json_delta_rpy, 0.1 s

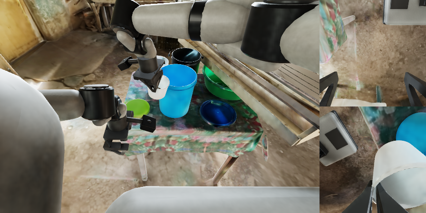R 494 81 269, 5 -14 -99, 90 -42 10, 5. L 348 180 171, 0 0 -100, -100 1 0, 89. Base. Camera 66 60 625, 69 0 -72, 0 -100 0

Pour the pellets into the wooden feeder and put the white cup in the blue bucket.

{"right": {"position": {"x": 4.4, "y": -12.2, "z": 10.0}, "rotation": {"roll": 2.3, "pitch": -1.0, "yaw": -3.9}, "grip": 0.00}}
